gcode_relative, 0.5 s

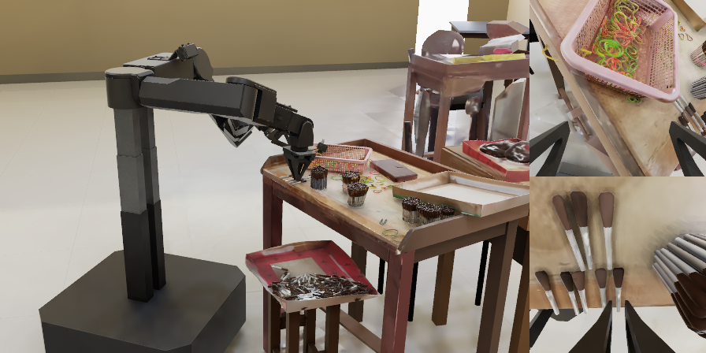R 459 33 25, -4 -5 -100, 77 -63 0, 12. L 368 224 65, 78 -3 -63, 27 -89 37, 99. Camera 998 -1725 695, -33 88 -34, 94 35 0

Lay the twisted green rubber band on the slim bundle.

T1 G91 G1 X0.3 Y0.4 Z-0.6 A0.0 B0.0 C0.0 S11.0
